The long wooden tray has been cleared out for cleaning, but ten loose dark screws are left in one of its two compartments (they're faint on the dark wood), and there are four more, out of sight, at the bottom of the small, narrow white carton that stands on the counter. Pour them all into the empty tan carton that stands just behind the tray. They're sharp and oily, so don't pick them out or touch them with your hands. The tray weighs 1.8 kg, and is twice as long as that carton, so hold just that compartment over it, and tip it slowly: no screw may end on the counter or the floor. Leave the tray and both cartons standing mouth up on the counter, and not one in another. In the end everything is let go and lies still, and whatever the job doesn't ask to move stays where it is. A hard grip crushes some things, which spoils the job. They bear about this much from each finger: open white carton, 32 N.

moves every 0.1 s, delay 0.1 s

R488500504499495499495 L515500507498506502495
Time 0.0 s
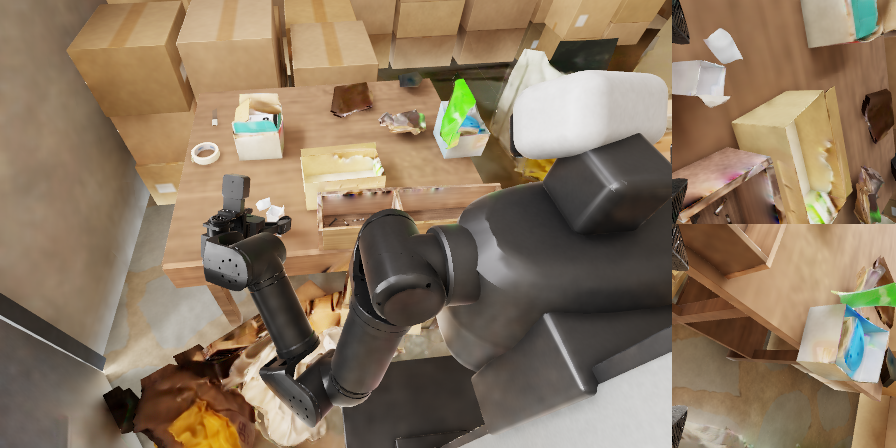C552 R673678423458557570586502551093e652672319 L458679400523556579596498473093e496669294

R475501508499489497495 L530500514496511505495
R462501512498484496490e525493500 L546499520495517507490
R456501513498481495492e532490502 L554499523494520508492
R453504512497479494489 L560500526493523509490
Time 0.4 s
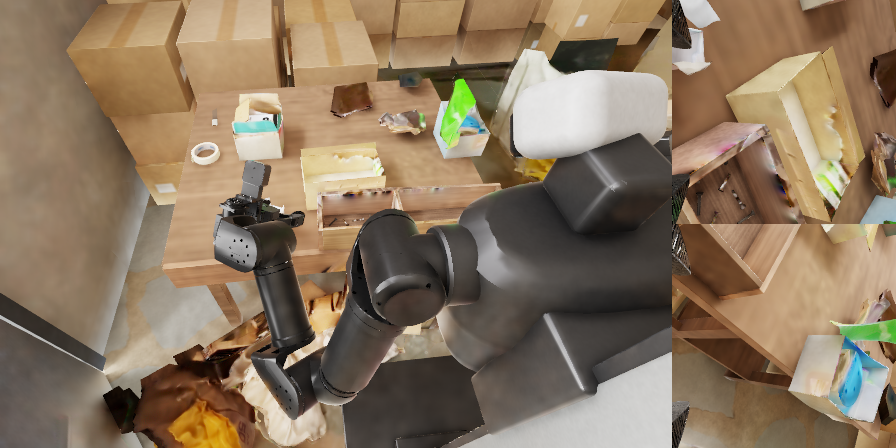C552 R662677427449559562577499564086e657670321 L471679406532562571591502458086e490667297

R450505513497479494493 L562500527493524510493
R449503515497478494490e529485525 L563501527493524510490
R449503516498478494493e531482529 L562502527493523510493
R451505514497479494490 L562503527493523510490
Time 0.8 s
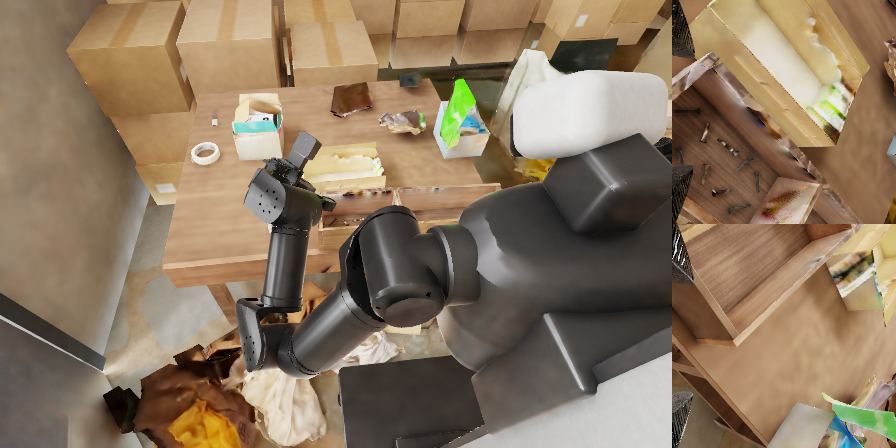C552 R642679432438566543555497584076e667665329 L495679416543573553572507431075e477660310

R449506514497479495492 L561504527493523510493e481471565
R449506515498479495489 L560506527493523510490e491470568
R449507515498479494492e509478547 L558506527493523511492
R449509515498479494490e505475548 L560509526493523510489
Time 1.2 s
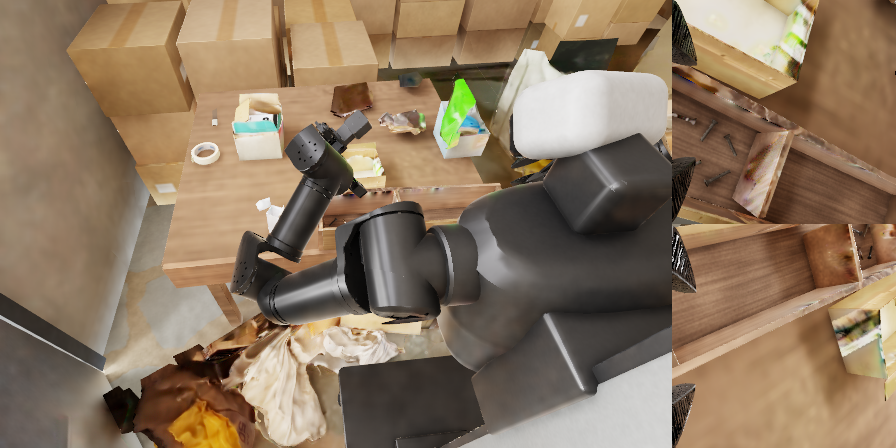C552 R622682437434572521528497596065e671660344 L519680427546583531546507411065e471650335

R452511515498479494493 L560510527493522510492
R453515513498481495490 L555515524494519509490
R456516512498484495493 L549517522495517508493
R467520508499489497490e485489527 L535523514496512506490e526485531
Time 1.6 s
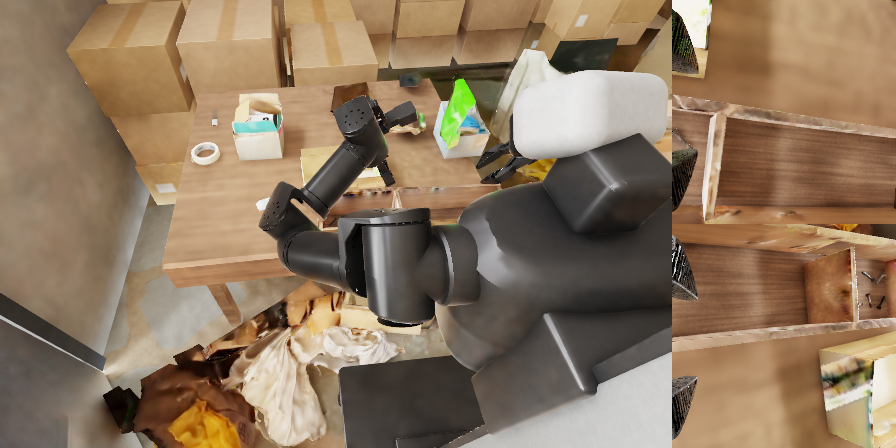C552 R603687442436577501500499600054e669653361 L541685437541591510518503402054e482643358

R475521505499493498493e491492517 L524524510497507504493e518490519
R491515502499497498495 L509516505499503503495
R496504501 L504506501
hold
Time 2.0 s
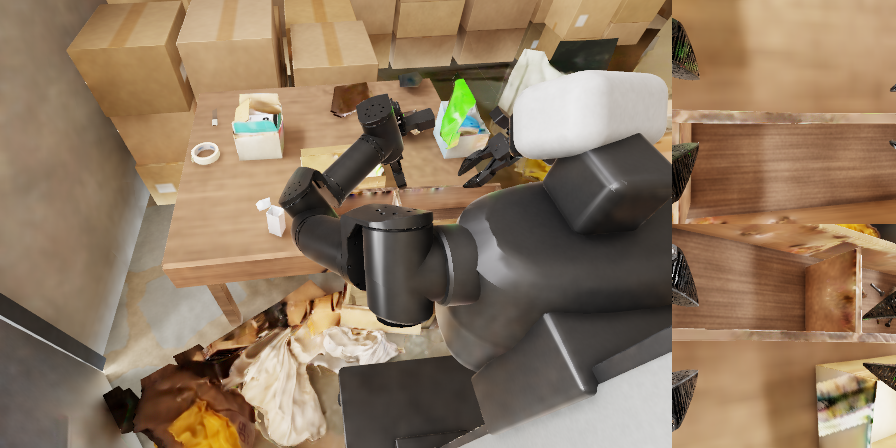C552 R595694444439579495492500600047e664650368 L549692440537593503508500400046e489640365

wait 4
R492510498 L506512499
R485521496 L512524497500499500500
R477531493 L516535495
R475534493 L516539497
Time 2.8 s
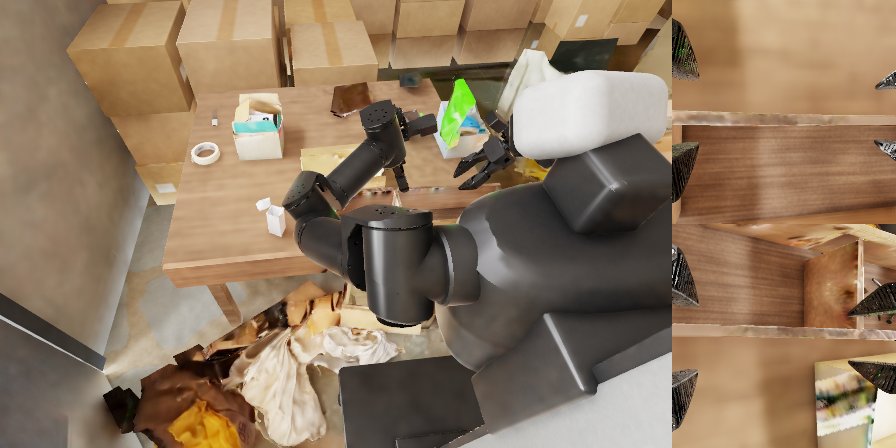C552 R591698444438579496492499600046e662652367 L552698440537593505509502400046e491642365

R476531494499499500484 L514536498499500500485
R480527495499499500484 L513532498498500500485
R489516497499500500460 L507518498499500500460
R496506498499500500465 L503507498499500500465
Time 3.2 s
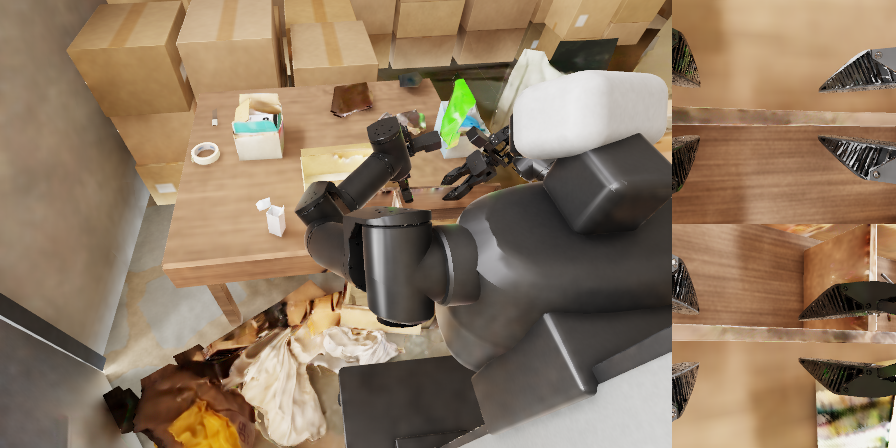C552 R583709442438579495491499600030e656654367 L557710440537593504509501400030e496646364

R500501499500500500476 L500501499500500500476
R500501498500499500490 L500501498499500499491
R500501498500499500490 L500501498499500499490
R500501498499500500490 L500501498499500500490
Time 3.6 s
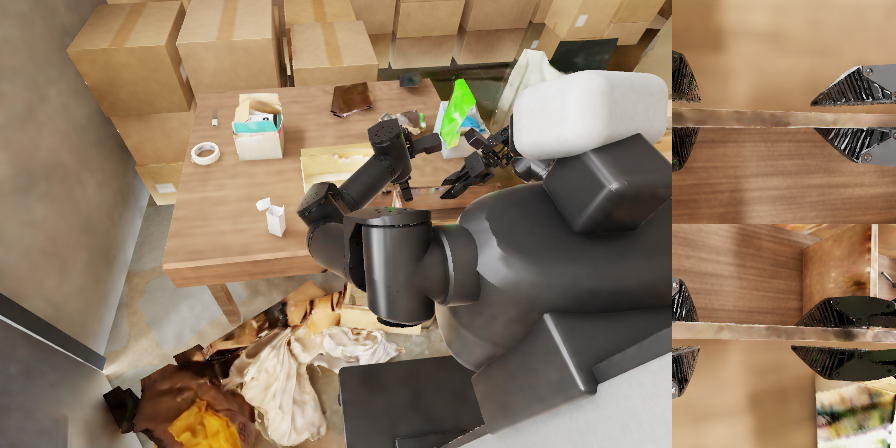C552 R582710443438578495491499600011e656655367 L558711440537593504509501400011e497647364

R500501498 L500501498
R500501498
R500501498
R500501498
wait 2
R500490497 L500490497
R501478496500500499490 L501478495
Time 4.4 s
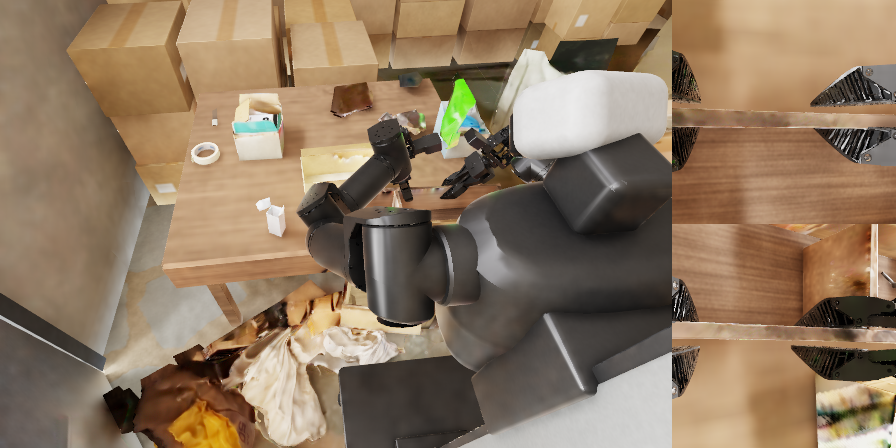C552 R582710442438579494491501600011e656655367 L558711440537593504509500400011e497646364

R500462498503499499490 L500463498502500499490
R499450501505500499490 L500451502505500498490
R498440502507500499490 L499441504508500497490
R498434502509500498490 L498435504509500496490
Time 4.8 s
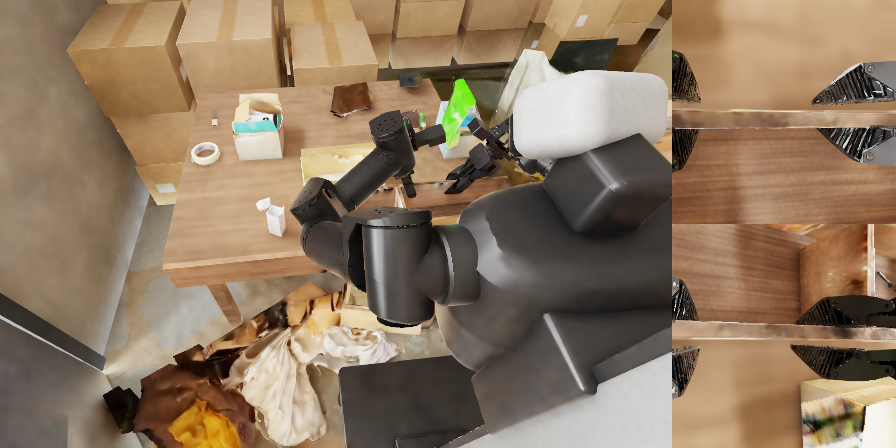C552 R583697438441580494491501600011e659653367 L558699435538592503509499400011e493644364

R497431504511499496490 L497433505511499495490
R496431505512499496490 L496434506512499494490
R494431507514499495490e512465526 L495434508514498494490
R494431508515498495490e512458529 L494434510515498494490
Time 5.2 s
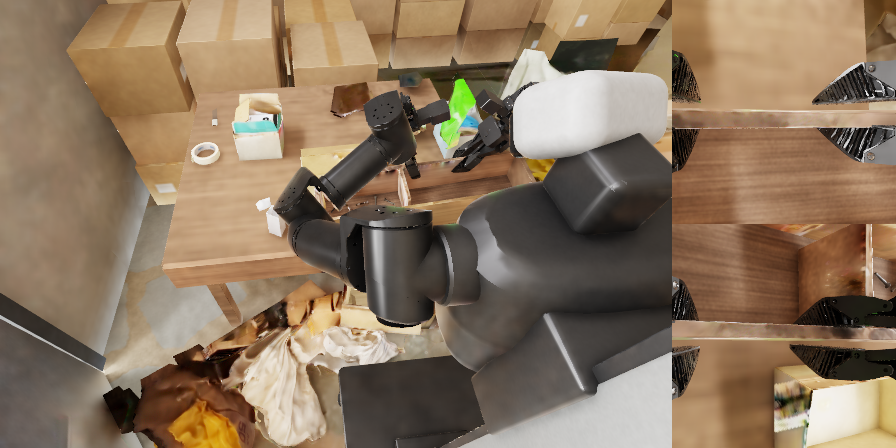C552 R581673437445584503490490599011e661646373 L557677435544589513510510401011e486641363

R493431512517497493490 L494435513517498493490
R491432514518497493490 L492436515518497493490
R489436517520496494490 L490440518520495493490e486496493
R488440520520495495490e500456520 L489443520521495493490e489499492
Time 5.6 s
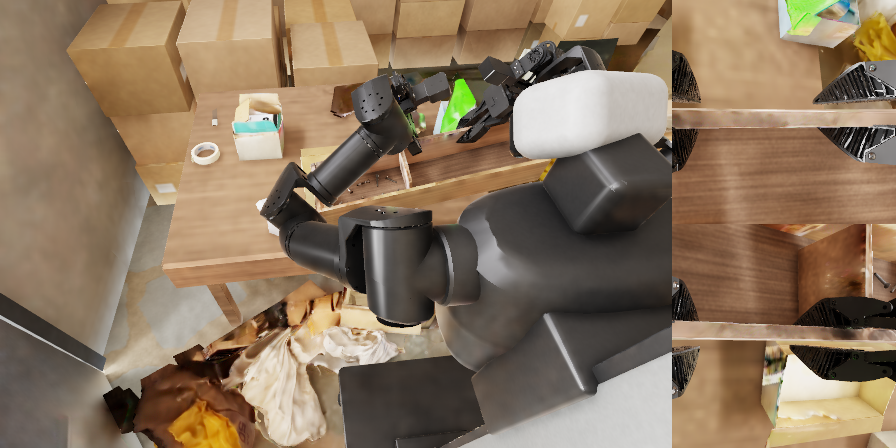C552 R579649440453586518484472595011e663631383 L555656438551580532515528405011e481639361

R487446521520495496490e501457517 L487449522520495494490
R488449523520495495490 L488452523520494494490
R487455525520494496490 L487457525521493495490
R486458528520494497490 L486460527521493496490
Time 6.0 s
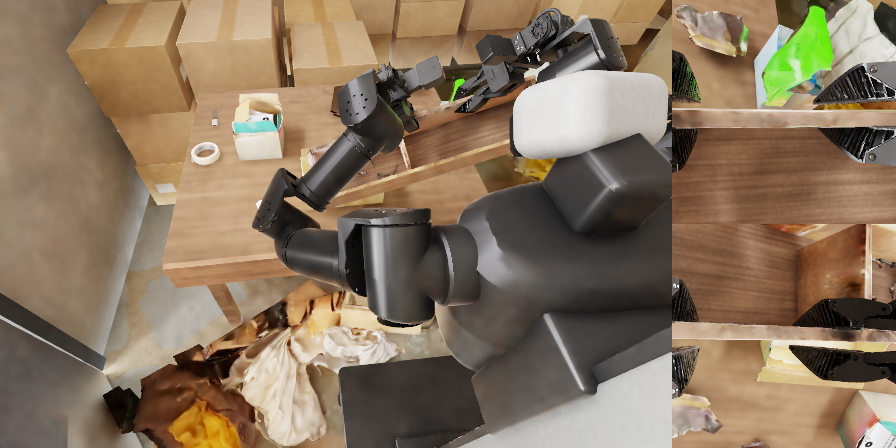C552 R574631447457583535474451583011e662617389 L551640446553566553525548416011e479641357

R486463530519494498490 L486464529520493497490
R486466531519494499490e499484504 L486466530520492497490
R486470533519494500490e500489502 L485470532521492497490
R486473534520493500490 L486472533521492498490
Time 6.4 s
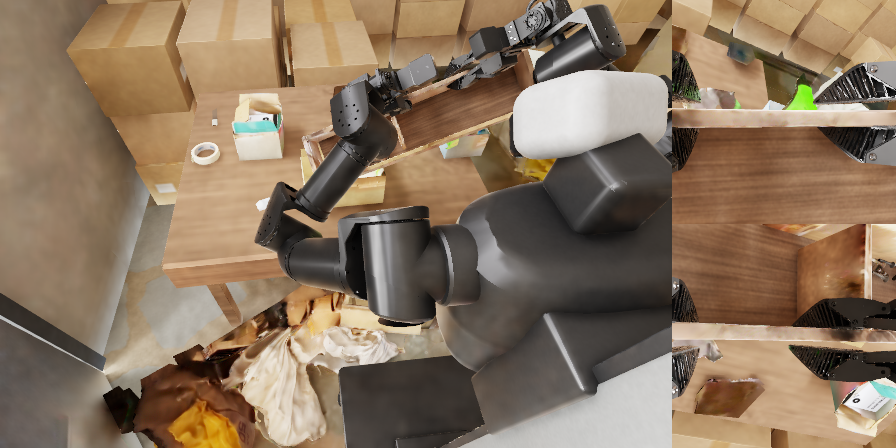C552 R568620458456574550464434566011e660613391 L546630457549548573534566433011e480646353

R486478536519493500490 L486477535520492499490
R486480538519493501490 L486480536519492500490
R487485538518493502490 L487484536518493500490
R489488538517493502490 L488486535518493500490
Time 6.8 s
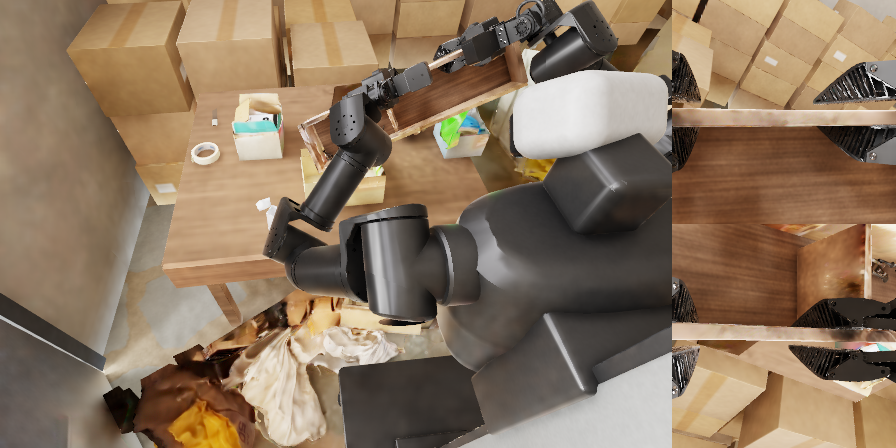C552 R563615472450561562458421544011e660612391 L540626471541528587541579455011e483651350

R492491533514495502490 L491489531515494500490
R494492529512496503490 L493490527513495501490
R496490518508498502490 L496488515509497501490
R499488508504500502490 L498487505505499500490
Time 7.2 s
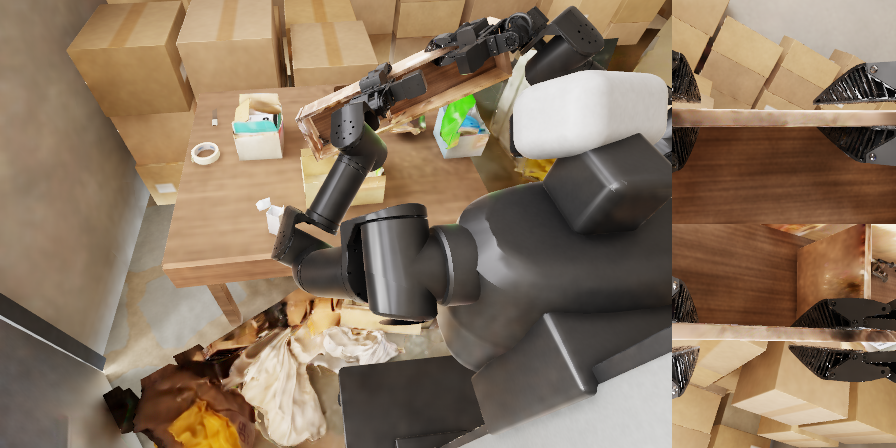C552 R559616483444551566456415528011e659614391 L537627482534515593543586471011e487653350

R500485503503500502490e497501501 L499483501504500500490
R500484503504500502490 L499482501505500500490
R499484503504500502490 L499482501505499500490e504501502
R499484503504500502490 L498482501504499500490
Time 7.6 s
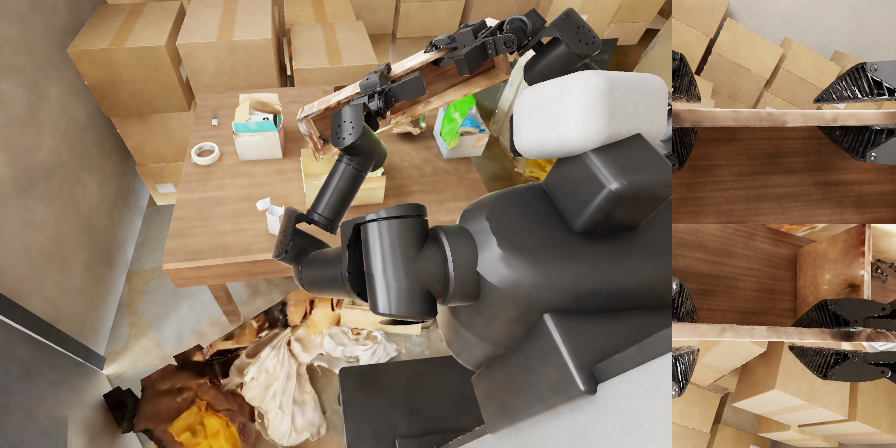C552 R559616484444550566456414528011e659615391 L537627483534514593542586471011e487653350

R500488502 L500486500503500500490
R500492502 L500491499
R501495502 L501494499
R501497502 L501496499
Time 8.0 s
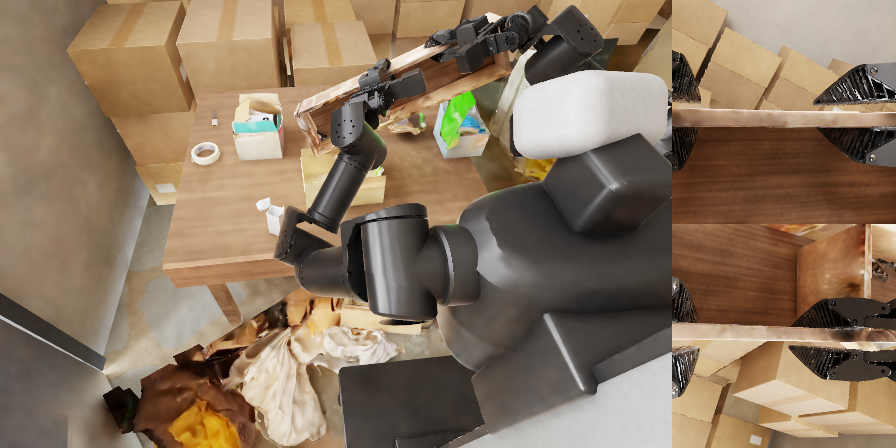C552 R559613484443548567457413525011e659615391 L536624483533512594543587474011e488653351

R501498502 L502498500
R501499502 L502498500
R502499502 L502499499
R502499502 L502499499
R502500501 L502499499
R502500501 L502499499
R502500502 L502499499
R502500502
R501500502
R501500502
R497501500505498500490 L498501498506498500490
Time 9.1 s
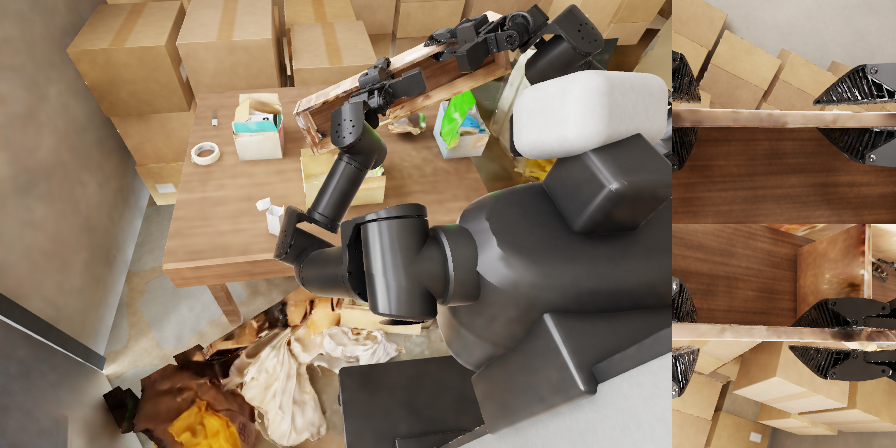C552 R558612484443547567457413525011e659615391 L536623483533511594543587475011e488654350

R493502498511496500490 L494502496511495500490
R492507495514494501490 L492508494514494501491
R492511494515493501490 L493512492515493501491
R494513493516492501490 L494513491516493502491
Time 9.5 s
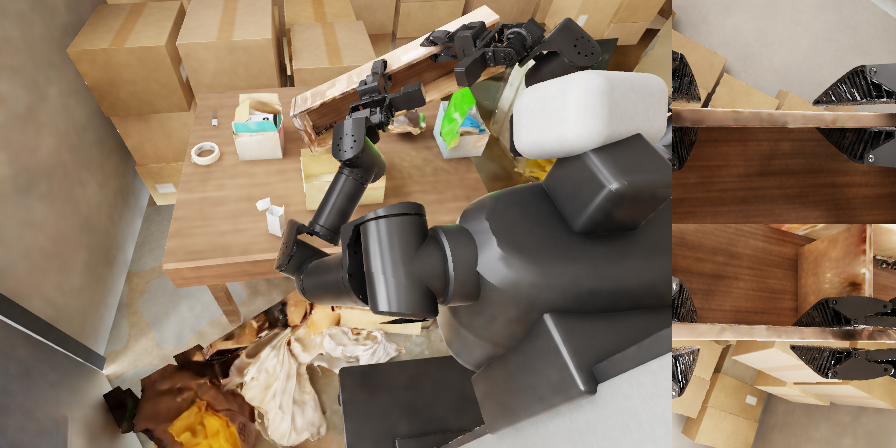C552 R555611483437534570457410506011e662618389 L533622482525494597543590494011e489658345

R495514492516492501490 L496515491515493502491
R498514491514493502490 L498514490514493502491
R499512491513494502490 L499513490513493502491
R500511490511495501490 L500512489512494502491
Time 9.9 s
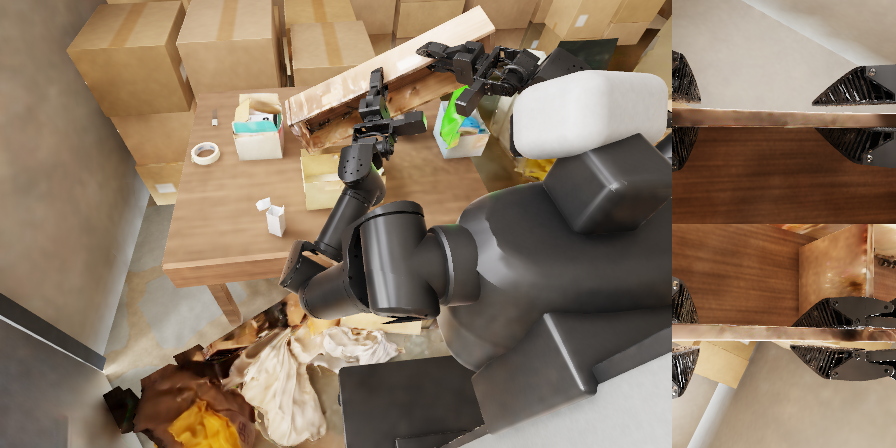C552 R552614479429515568461410479011e667623385 L530624478515472595540590520011e491663338

R500510489511495501490 L501510489511495502491
R501509488510495502490 L502510488511495502491
R503509488510495502490 L503509487511494502491
R503510488510495501490 L503510487511494502491
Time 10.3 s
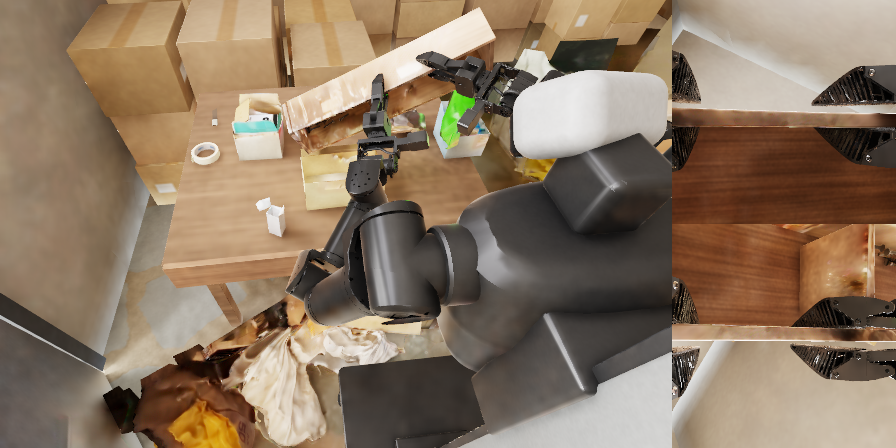C552 R552615475423501564465415460011e671626381 L530625473509456589535585539011e494665335

R503509488510495501490 L503510487511494502491
R504510487510495502490 L504510487511494502491
R504510487510495502490e505512490 L504510487510494502490
R505511487509495502490 L505511487510494502491
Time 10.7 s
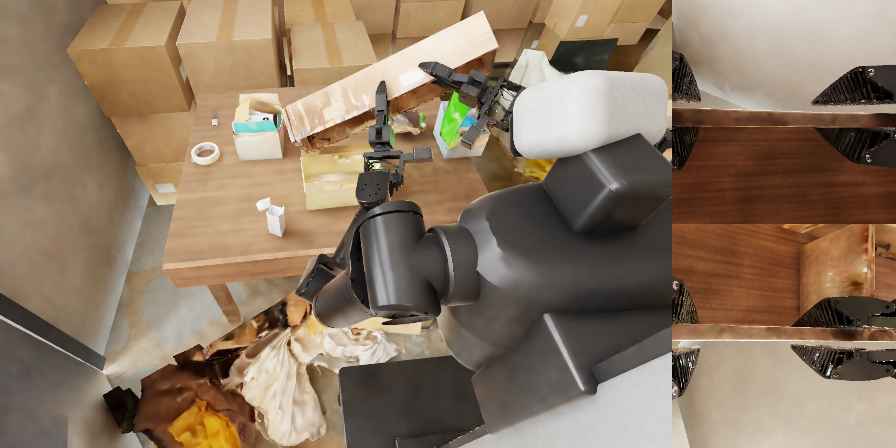C552 R553617469418489556471423443011e674629378 L531627468503441581530578555011e499667335

R505511487509495502490 L505510486511494503491
R507512487509495503490 L506511486511494503491
R507513487510496503490 L507511487511494504490
R511516488510496504490 L509514488511494505490e508497513
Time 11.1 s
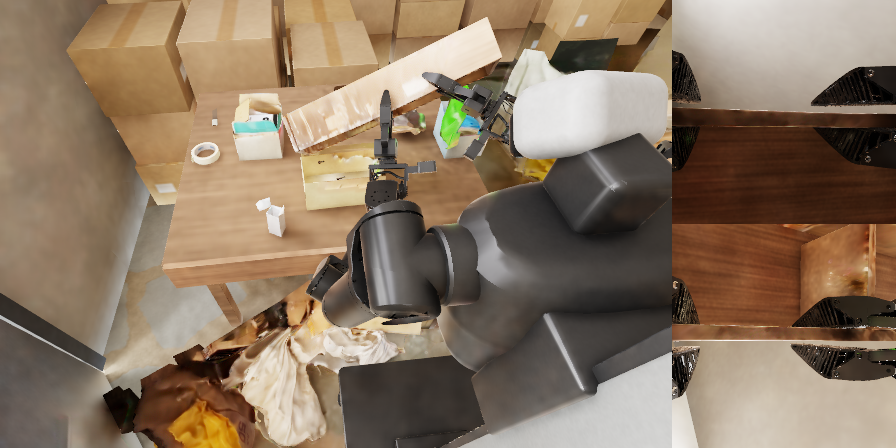C552 R556620463414478547478433429011e676632374 L533629462499428570523568570011e505668336

R513519489509495505490 L511516488511493506490e509495515
R517525491508496508490 L516520490510494508491
R520529492508497509490 L518523491509494509490
R517528493508497508490 L515522492508495508490
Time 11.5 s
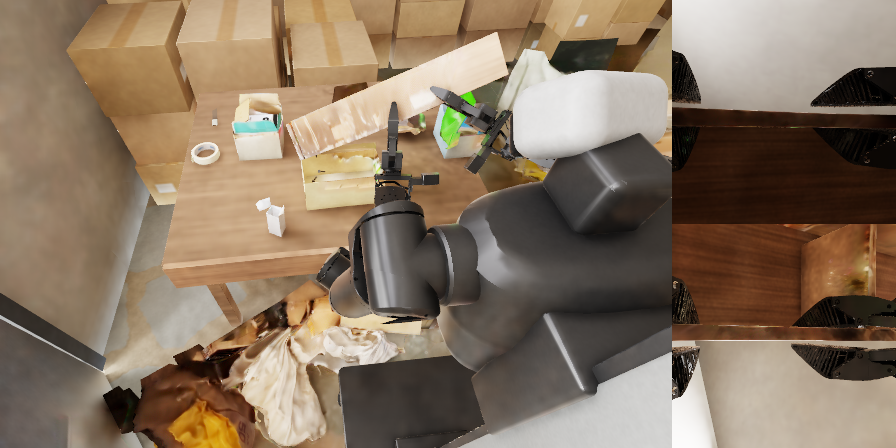C552 R561626458414464535490444417011e675637371 L538634456501418557513556582011e509667341

R513524493507497506490 L512518492508495507490
R506514497503499504490 L505510496505496504490
R502507501 L501505501501498502490e501496508
R500503501 Le496497505
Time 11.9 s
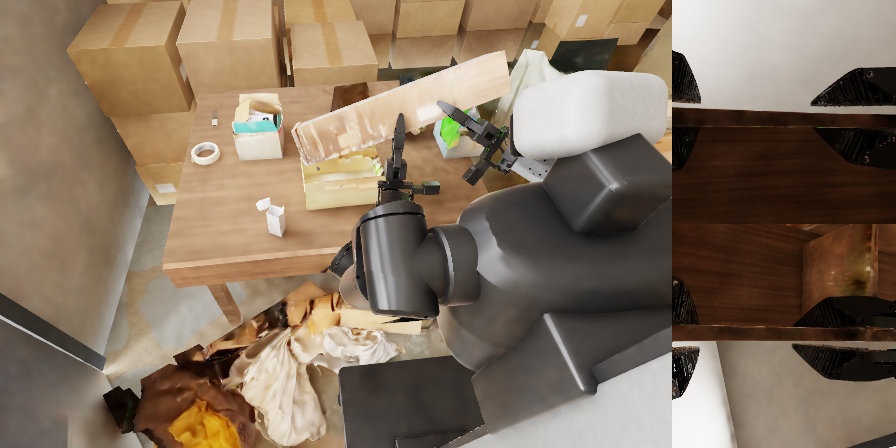C552 R566632456415455528496452412011e672642370 L542640453504413549506549587011e515665346

R500502501
R500503500
R499502500
R499502500
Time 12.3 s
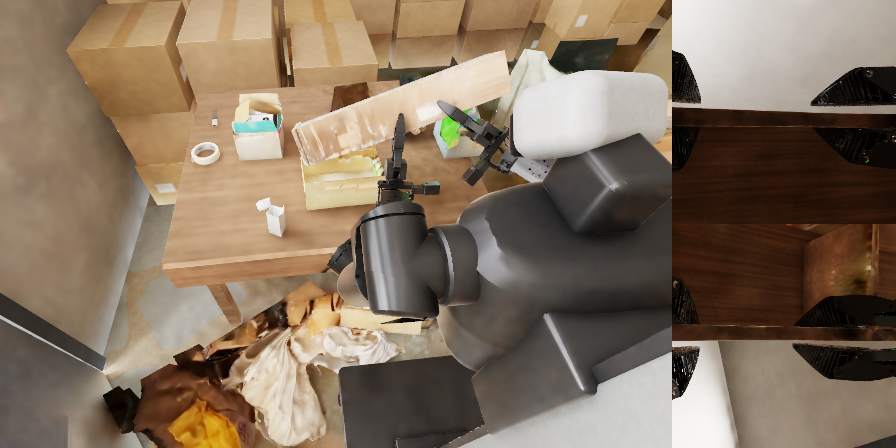C552 R566633456415455529496452413011e672642370 L542640453504413549506549587011e514665347

hold
hold
hold
hold
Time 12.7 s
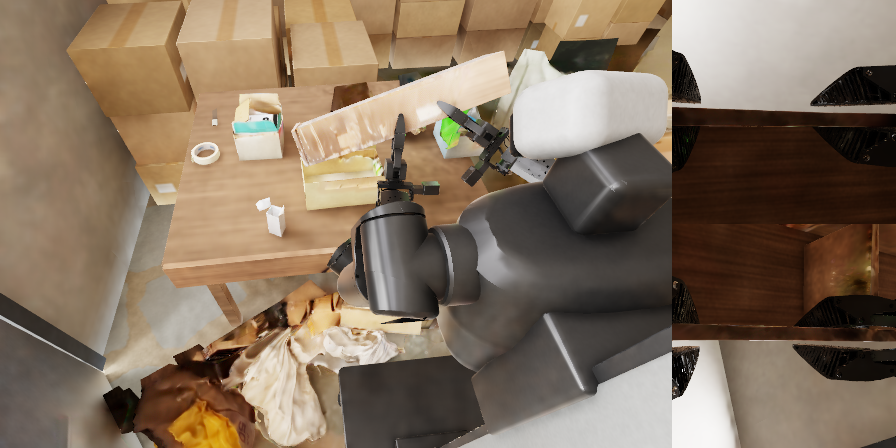C552 R566633456416455529496451413011e673642370 L542640453504413549505549587011e513665346

R500494504492503499490 L500493504492502499490
R500486508484505498490 L500486509485505498490
R502480502479506497490 L502480504479508497490
R502479499475507497490 L502479501475509497490
R503482493473507498490 L503481495472509497490
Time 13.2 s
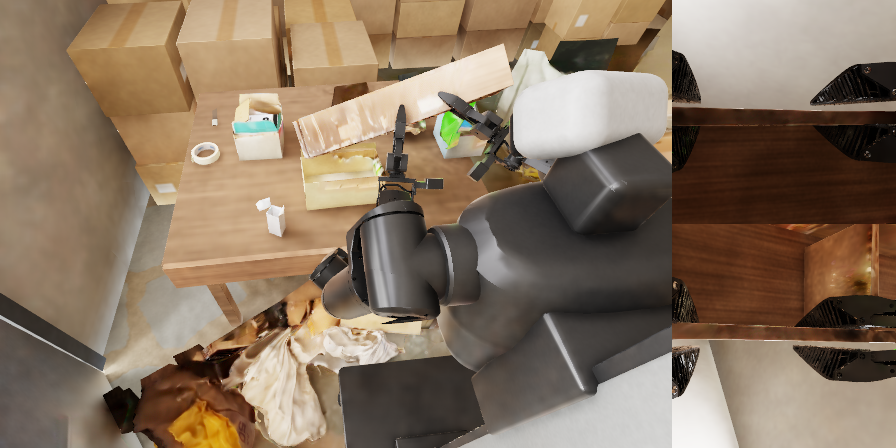C552 R567629460418468548486430430011e680638367 L543636458508429570512570570011e503667338

R504484490472508499490 L504483492471510497490
R506488486471508499490 L506487488471510497490e462490480
R506489484471508499490 L506488486472510498490
R506493483472507500490 L506492485472509499490
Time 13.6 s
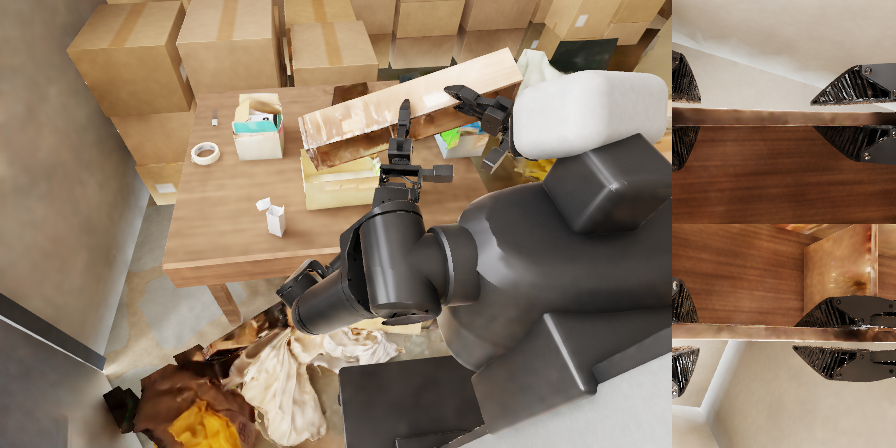C552 R570627458426497568477407470011e688632363 L546633456518466592523593530011e488665328

R506496483472507500490e501499500 L506495485472508500490
R507499483472507500490e496502503 L507498485472508500490
R507501483472507502490 L507499485472508500490
R507507483472507502490 L506505485472507500490
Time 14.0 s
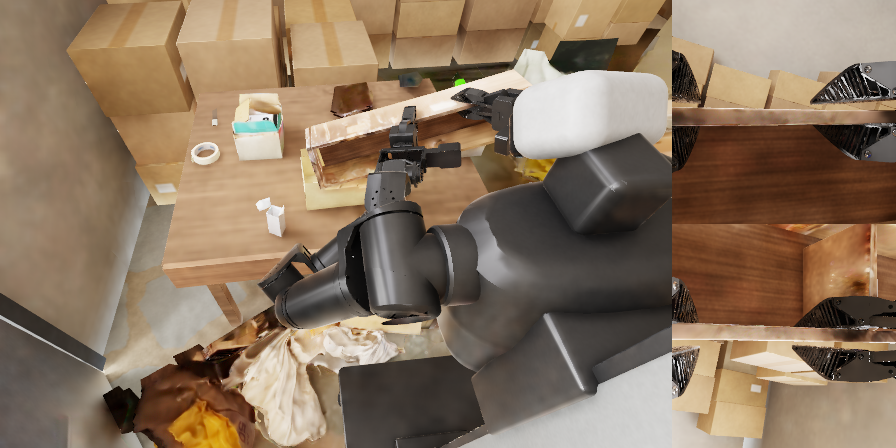C552 R574631452435530570475405518011e688630363 L551637450530510595524595482011e480659331

R506509484472507502490 L506507486472506500490
R507516486472506502490 L506514488472506501490
R508521488472506502490 L507519489471506501490
R508530489471505502490 L507528490470505502491
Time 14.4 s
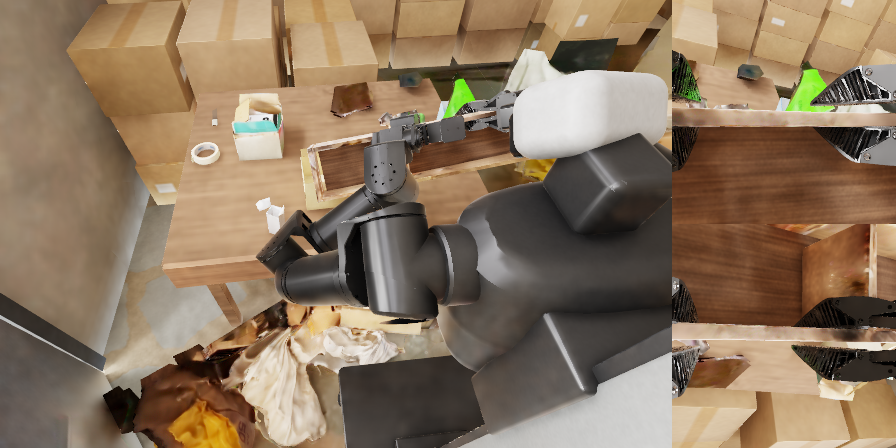C552 R578640445441558556480422560011e684632368 L554645443539550577520578440011e480653344

R507536490470505502490 L507534491470504503490
R507548492469504502490e483516504 L506545492470504503490e515488526
R507556493469504503490e483520501 L506553493469504503490e517492522
R506566495471503503490 L505563495470503503490
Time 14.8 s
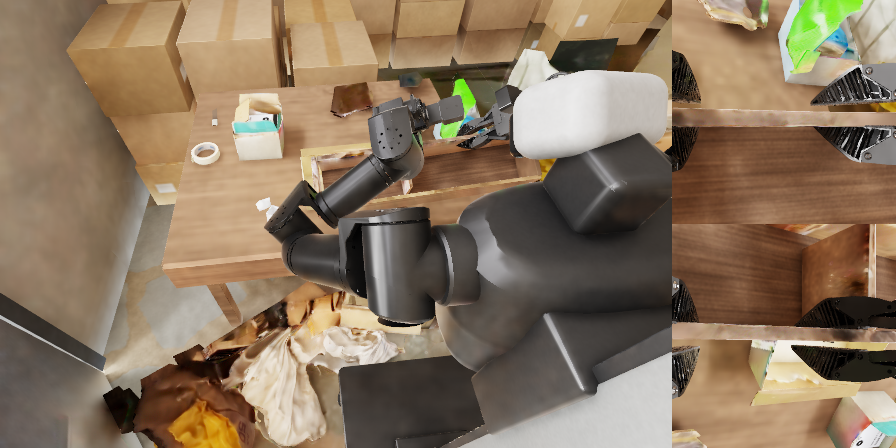C552 R581658440442576530487456589011e678635371 L556661438541579546513544411011e484646356

R505569497473502503490 L504566497473502503490
R503571500478501502490 L502569499477501503490
R502573501481501502490 L501570500480501503490
R501563502487500501490 L500561501486500502490e515503505
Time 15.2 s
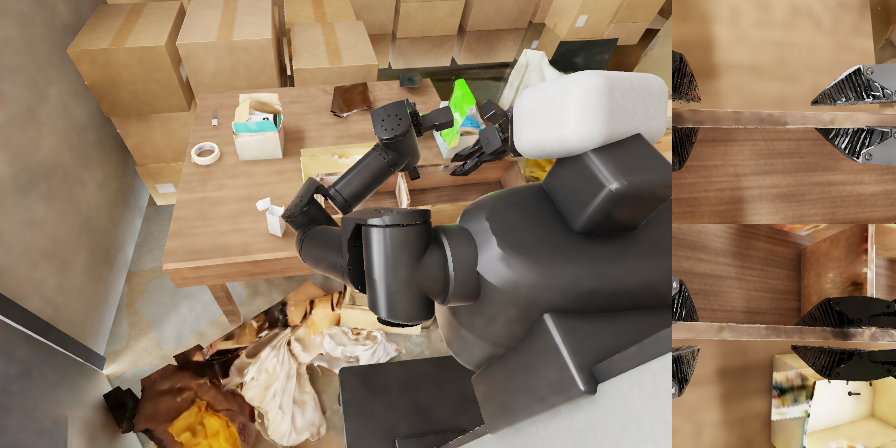C552 R582684440439579505491487599011e671642370 L558687438539591515509513401011e491646362

R501553502490500501490e479516499 L500552501490500501490e512503503
R500536502494500500490e483512499 L499536501494500501490
R500527501496500500490 L500526500496500500490
R501518500 L501519499
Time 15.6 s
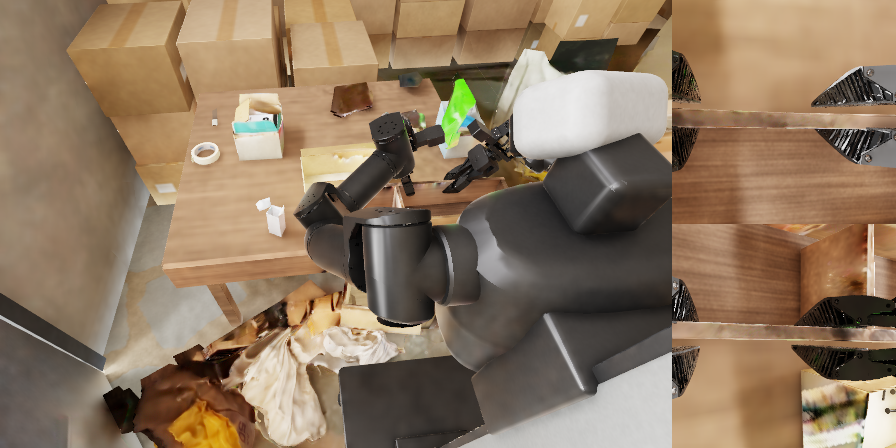C552 R582703442439579496492498600011e664648370 L558704440537593506510502400011e496647363

R501516499 L501516498
R500513499 L500513498
R500512499 L500512498
R500508498 L500509497
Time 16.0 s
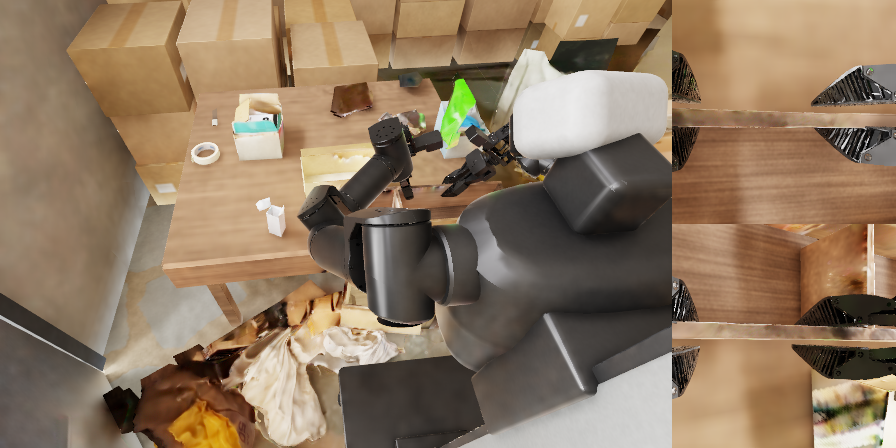C552 R583708443439579496492499600011e662648370 L558709440537593505509502400011e498648363

R500505497 L499506496
R499503497 L499505496
R499502497 L499505496
R499502497 L499505496
R499502497 L499505496
